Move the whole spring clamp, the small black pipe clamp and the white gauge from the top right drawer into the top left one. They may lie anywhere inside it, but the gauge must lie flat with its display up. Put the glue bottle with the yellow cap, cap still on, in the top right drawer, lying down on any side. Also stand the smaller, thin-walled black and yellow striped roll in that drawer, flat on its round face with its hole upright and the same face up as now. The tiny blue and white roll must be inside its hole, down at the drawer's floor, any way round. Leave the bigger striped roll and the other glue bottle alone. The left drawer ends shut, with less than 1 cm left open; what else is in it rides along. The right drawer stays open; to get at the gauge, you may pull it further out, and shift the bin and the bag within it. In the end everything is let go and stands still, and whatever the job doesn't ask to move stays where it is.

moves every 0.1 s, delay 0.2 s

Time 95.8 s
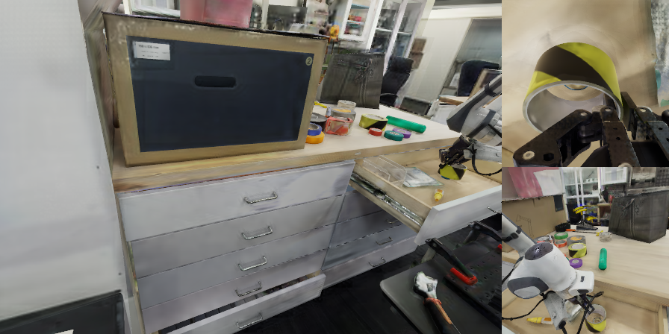C528 R719604483503592539400500509009e692467384

R499506504
R499505504
R499502503
R499501503
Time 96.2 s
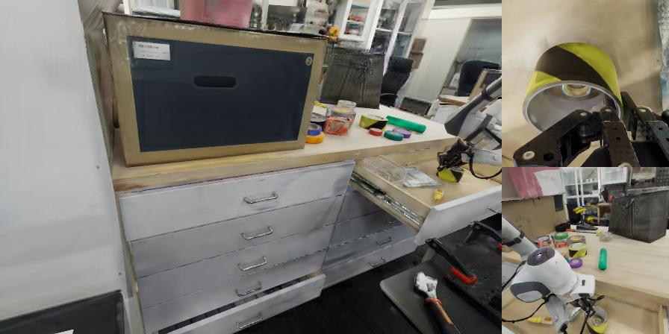C528 R719607483503592539400500509009e693469385

R499499503502499499522
R499499503502499500522
R499487503502499500522
R499476502501499500518
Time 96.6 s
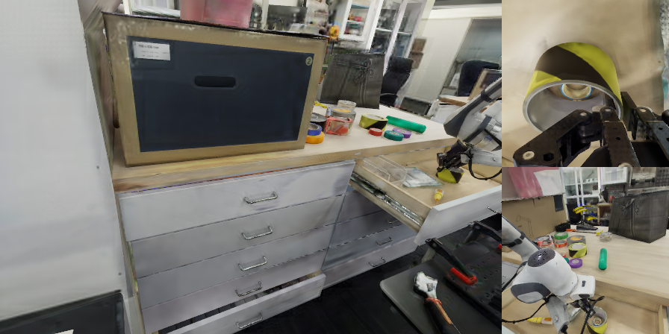C528 R719608484503592539400500509010e693470385

R499460501501499500509
R498446498
R494427487
R490415475
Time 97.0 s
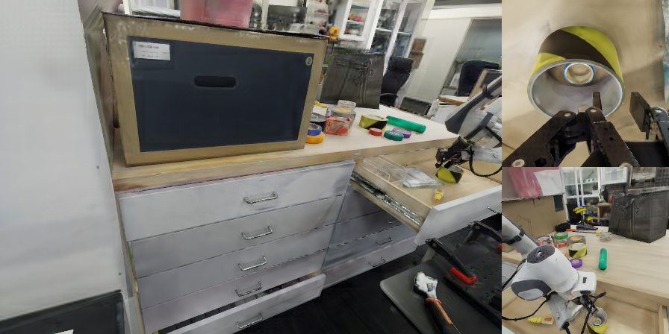C528 R720603487504591542400500509031e693467384

R486415462496500501540
R484420452496501501540
R485438451496501501540
R487455454495502501540
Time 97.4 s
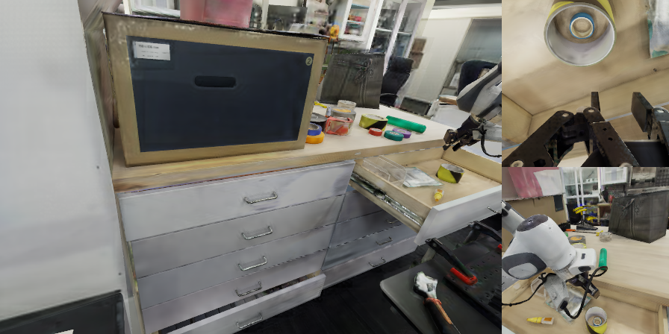C528 R720581487504590544400501507038e689455376

R490476462495502502533
R492489471496502502523
R494498477496502502514
R495501481497502502500
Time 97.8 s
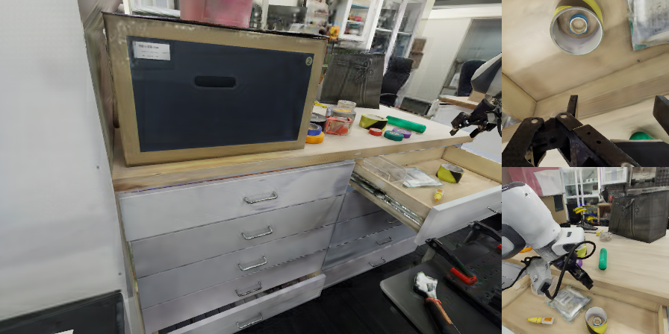C528 R718566480504590543400501507076e684444366

R496501484497502502500
R496499485497502502500
R496498487498502501500
R497496491
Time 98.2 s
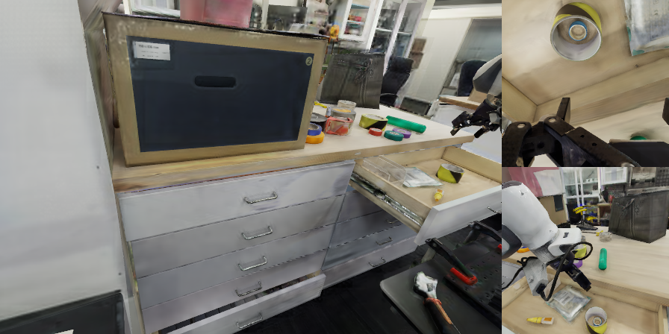C528 R717567478504591542400501507085e684443365

R498497494
R499498497
hold
R501501502
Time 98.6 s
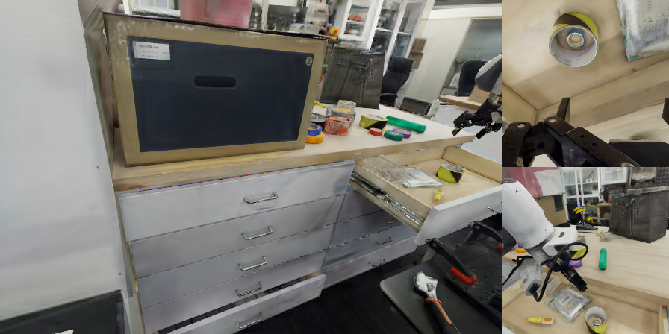C528 R716566475503591541400500509085e683441363

R501502503
R500502503
R500502503
R500502503
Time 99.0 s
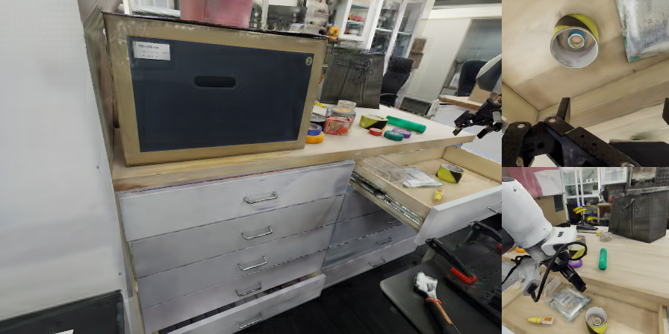C528 R716566474504591541400500509085e682441362

R501502503
R501502503
R501502503
R501502503
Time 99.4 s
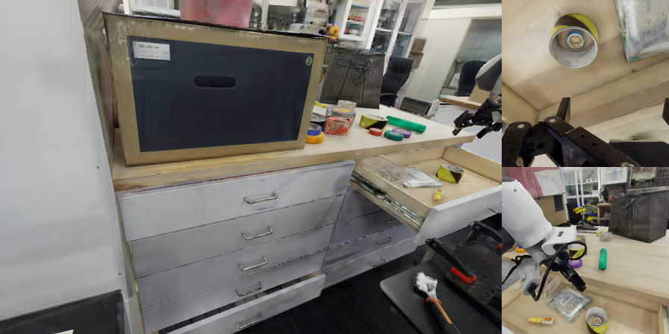C528 R716566474504591540400500509085e682441362

R501501503
R501501503
R502500503
R501499503
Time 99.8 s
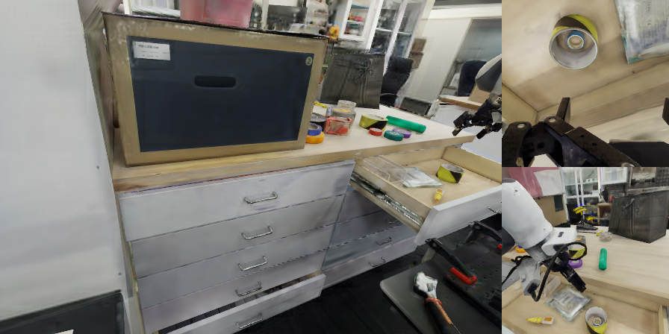C528 R716566474504592540400500509085e682441363

R501499502
hold
hold
hold
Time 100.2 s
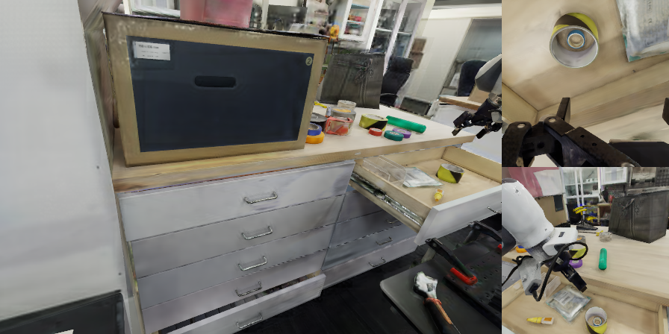C528 R716566475504591540400500509085e682441363

hold
hold
hold
hold
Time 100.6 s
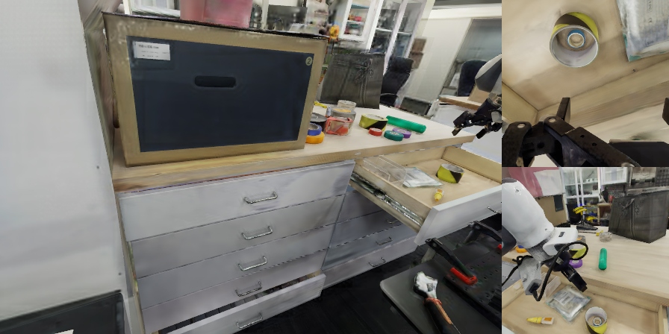C528 R716566475504591540400500509085e682441363

hold
hold
hold
hold
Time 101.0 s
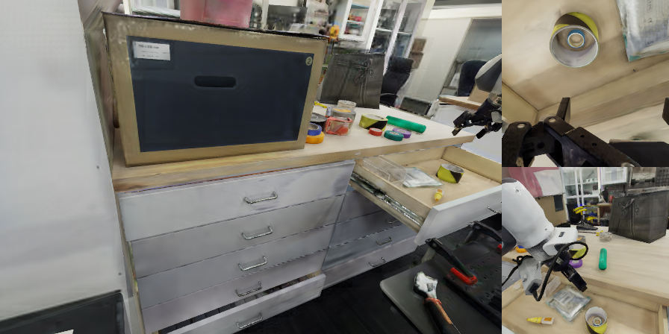C528 R716566475504591540400500509085e682441363

hold
hold
hold
hold
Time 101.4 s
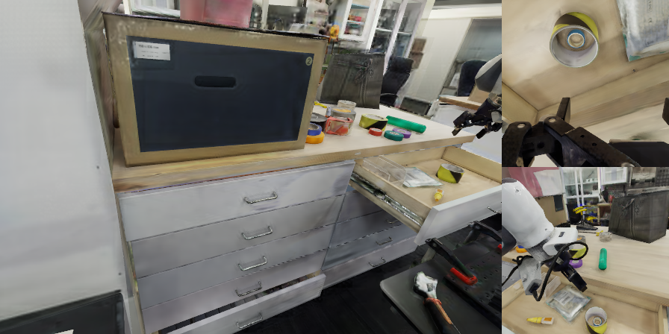C528 R716566475504591540400500509085e682441363

done
